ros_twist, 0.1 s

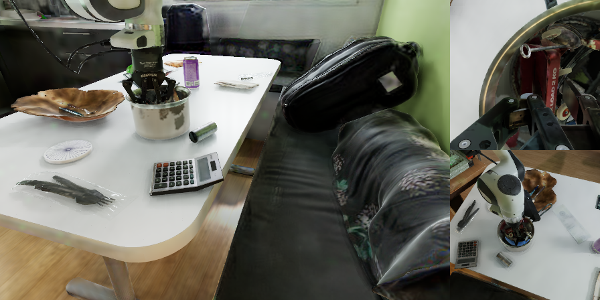R 655 70 58, -4 3 -100, 88 -47 -5, 31. Camera 272 -516 323, 66 56 -50, 64 -76 0

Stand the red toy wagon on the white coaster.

twist: {linear: {x: 0.023, y: -0.017, z: -0.001}, angular: {x: -0.01, y: 0.07, z: 0.04}}
gripper: {position: 0.023}
